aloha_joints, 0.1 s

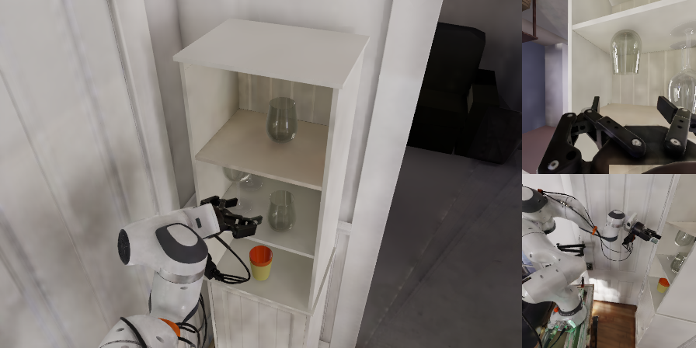R joints -40 -52 67 -137 -30 140 91, 513 161 421, 70 -63 -33, 67 74 -1, 88. Camera -246 73 1124, 79 6 -61, 8 -100 0
[-0.704, -0.914, 1.164, -2.396, -0.517, 2.449, 1.585, 1.00]

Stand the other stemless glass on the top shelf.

[-0.766, -0.926, 1.230, -2.424, -0.520, 2.498, 1.656, 1.00]
